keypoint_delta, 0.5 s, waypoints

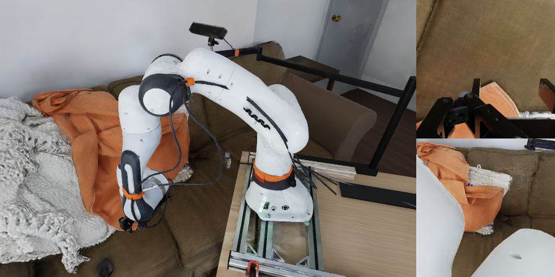R -290 951 695, -8 100 3, -58 -2 -82, 71. Camera 1041, 0 59 80, 100 0 0

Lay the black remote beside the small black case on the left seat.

R610511656480502491527496477
